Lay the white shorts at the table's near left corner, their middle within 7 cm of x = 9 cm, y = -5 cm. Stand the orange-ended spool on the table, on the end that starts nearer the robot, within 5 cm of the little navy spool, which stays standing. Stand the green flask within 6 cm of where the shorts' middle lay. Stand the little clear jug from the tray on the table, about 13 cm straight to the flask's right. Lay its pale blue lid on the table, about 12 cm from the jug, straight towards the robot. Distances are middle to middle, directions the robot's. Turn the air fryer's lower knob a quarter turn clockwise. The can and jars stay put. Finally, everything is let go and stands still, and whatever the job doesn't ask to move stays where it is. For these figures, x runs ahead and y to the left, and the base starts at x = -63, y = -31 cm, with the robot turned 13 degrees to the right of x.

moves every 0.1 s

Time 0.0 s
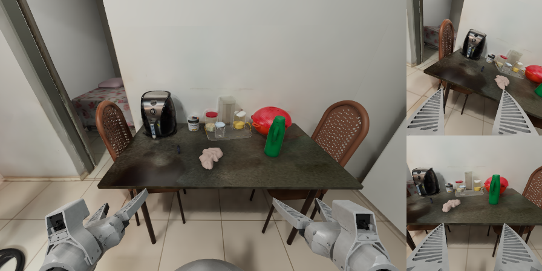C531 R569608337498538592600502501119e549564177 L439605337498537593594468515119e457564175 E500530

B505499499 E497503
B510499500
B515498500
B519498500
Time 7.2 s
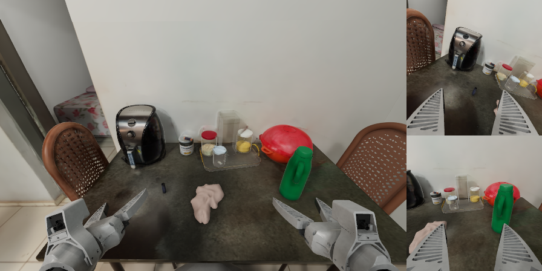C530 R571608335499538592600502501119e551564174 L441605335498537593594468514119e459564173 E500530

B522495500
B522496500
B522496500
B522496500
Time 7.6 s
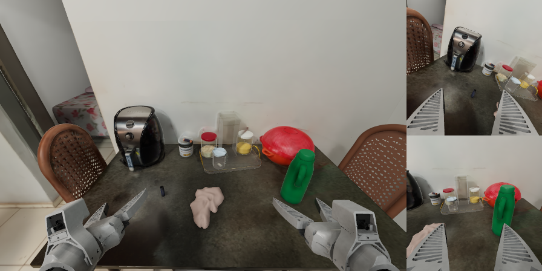C530 R571608332499538592600502500119e550563172 L442605333499537593594468513119e457564171 E500530

B522496500
B522495500
B522495500
B522495500
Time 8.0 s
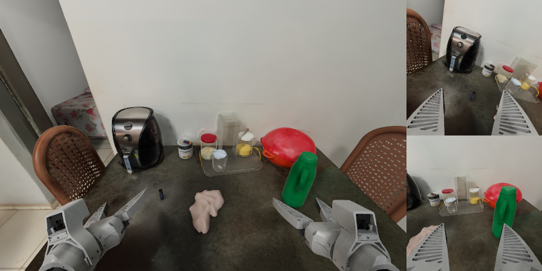C530 R571610333499538592600502500119e551566173 L442607334499537593594468514119e458566171 E500530

B522495500
B522495500
B522495500
B522496500
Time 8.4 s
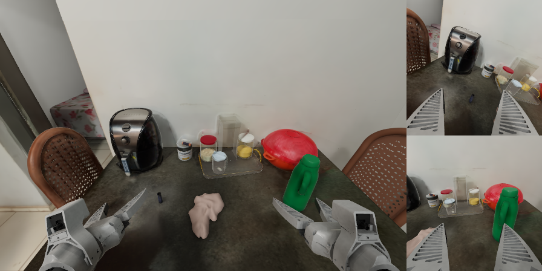C530 R569609333500538592600502499119e548564173 L440606335499537593594468513119e455565172 E500530

B522496500
B522496500
B522496500
B522495500
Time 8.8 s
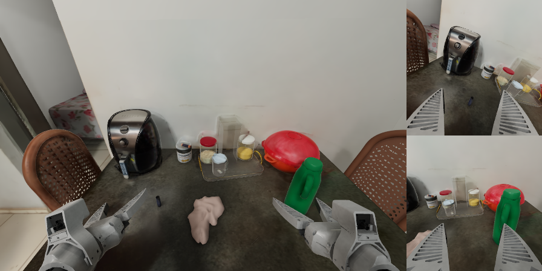C530 R569607334500538592600502499119e547563174 L440604336500537593594468513119e455563174 E500530

B522495500
B522495500
B517496500
B512496500
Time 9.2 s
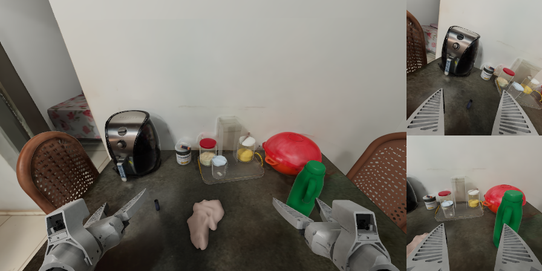C530 R573607336498538592600502501119e554563175 L444604335498537593594468515119e462563173 E500530

B507497500
B504497500
hold
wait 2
L505504505499502501500
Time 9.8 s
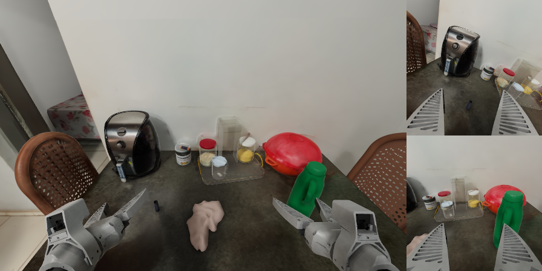C530 R571607334500538592600502499119e549562175 L442604337500537593594469513119e455564175 E500530

L510509510498504502500
L523519521495509505500e460537523
L533527530493512508500e448552539
L543530536492516510500
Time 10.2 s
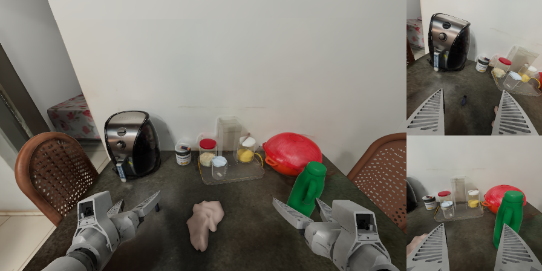C530 R571607334500538592600502499119e549562175 L452613344509545589597476503119e443578186 E500530

L546531538492518510500
L547533531492519511500
L548535523491519512500
L548538507490520513500
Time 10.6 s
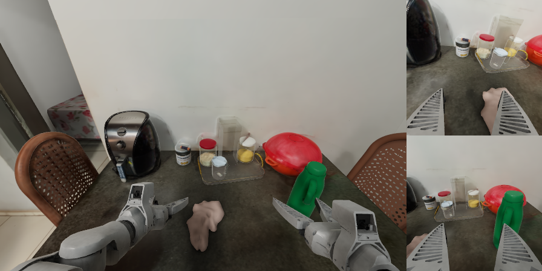C530 R571607334500538592600502499119e549562175 L473628353524559577597488479119e429595212 E500530

L546538497491520513500
L541538488491519513500
L537537484491517512500
L523534489494511509500
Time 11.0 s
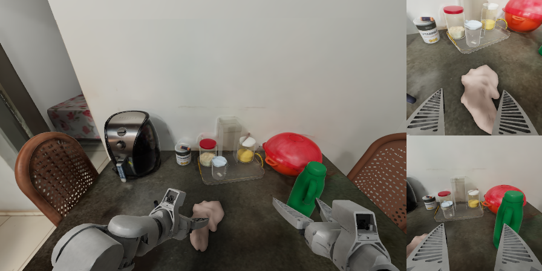C530 R571607334500538592600502499119e549562175 L491643347532572562590498456119e421598230 E500530

L512532495497506505500e485496518
L504525499499502502500e487495506
L498518501
L499509500
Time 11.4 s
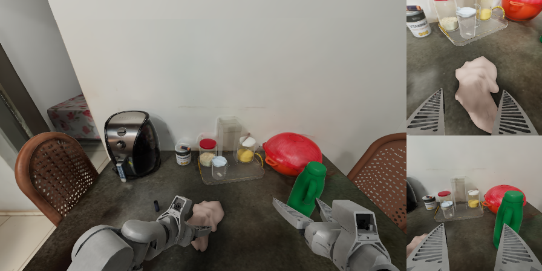C530 R571607334500538592600502499119e549562175 L493652347532573560588500453119e417597234 E500530

L500504498
hold
hold
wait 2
L500503501
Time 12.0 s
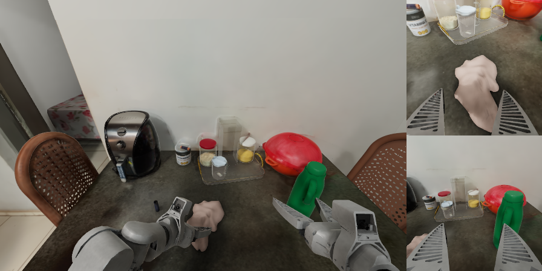C530 R571607334500538592600502499119e549562175 L493652346532574560588500453119e416597233 E500530

L500505502
L500506502
L500506502
L500506502
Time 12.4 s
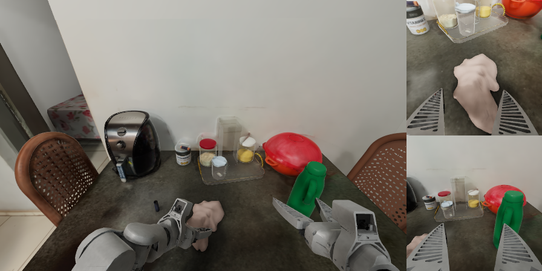C530 R571607334500538592600502499119e549562175 L493655347532574559588500453119e416597234 E500530

L500506502
L500506502e494498507
L500506503e493497507
L498504503
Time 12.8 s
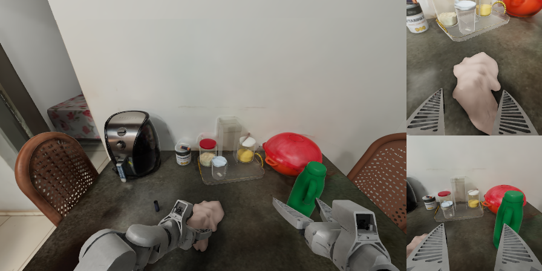C530 R571607334500538592600502499119e549562175 L493657347532574560588500453119e414596235 E500530

L499504502
L500505501
L501506500
L500506500
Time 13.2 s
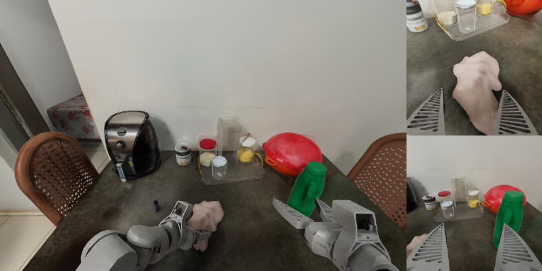C530 R571607334500538592600502499119e549562175 L493658348532573560588500453119e414596235 E500530

L500506500
L500507500e494497504
L500507500e494497505
L498506501
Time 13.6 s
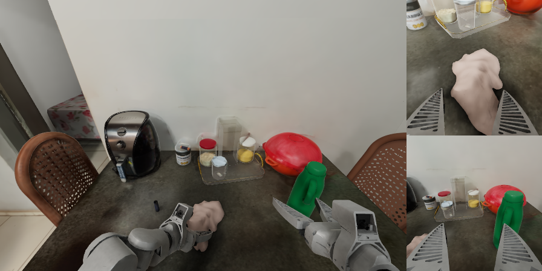C530 R571607334500538592600502499119e549562175 L493661348532574560588500453119e412595236 E500530

L499503501
hold
hold
hold
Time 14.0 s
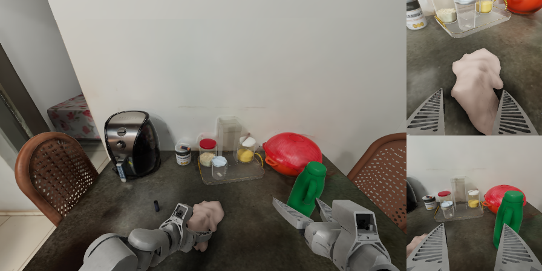C530 R571607334500538592600502499119e549562175 L493661348532574560588500453119e412595236 E500530

L500500500500501500460
L500500500500500500460
L496501501500499502460
L493503498499499502460
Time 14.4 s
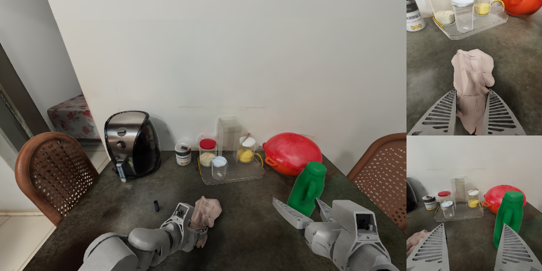C530 R571607335500538593600502499119e549562175 L495660347534573560588499452057e412595236 E500530

L494501499499499502460
L493502500500499502460
L493503500500499501464
L495503500500500501470
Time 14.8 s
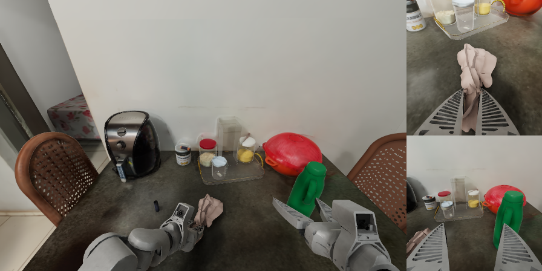C530 R571607335500538593600502499119e549562175 L494660347533573560588499452031e412595236 E500530

L496503500499500501470
L496502500499500501470
L497502500
L497502500
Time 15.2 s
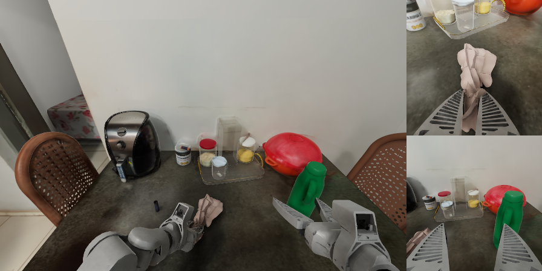C530 R571607335500538593600502499119e549562175 L494660347533573559588500452031e412595236 E500530

L497502500
L497502500
L497502500
L497501500
L497501500
L497502500
L498502500
L498501500
L497501500
L497495500
L498488500501500500490
L499470500503500499490
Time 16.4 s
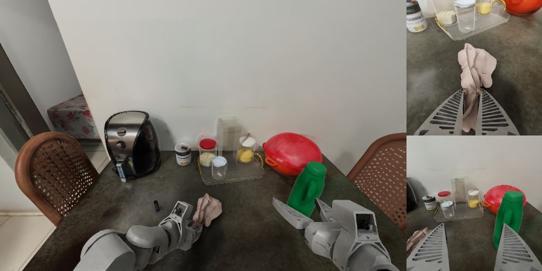C530 R571607335500538593600502499119e549562175 L493657348532573560588501452031e412595236 E500530

L501455500503500498490
L502446500504500497490
L503442500504500497490
L497440499505500497490
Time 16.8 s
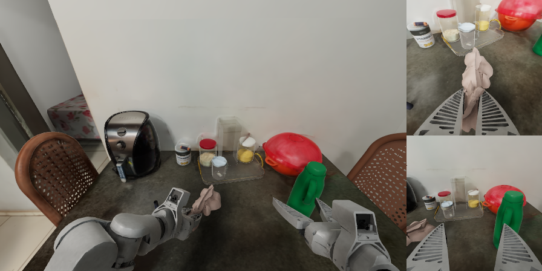C530 R571607335500538593600502499119e549562175 L493637347535569563588499452031e412595235 E500530

L492439500505500497490
L473450498505498499490e464476502
L458454496505496500490e467473486
L450471491504496500490
